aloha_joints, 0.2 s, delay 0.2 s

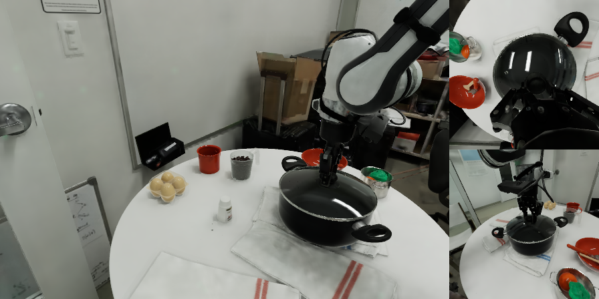R joints -7 35 -6 -115 6 148 -15, 576 -124 146, -5 2 -100, 2 100 2, 47. Camera 453 513 525, 52 -73 -45, -81 -59 1
[-0.117, 0.603, -0.102, -2.005, 0.100, 2.575, -0.262, 0.56]

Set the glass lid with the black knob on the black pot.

[-0.117, 0.616, -0.101, -2.005, 0.102, 2.591, -0.260, 0.08]
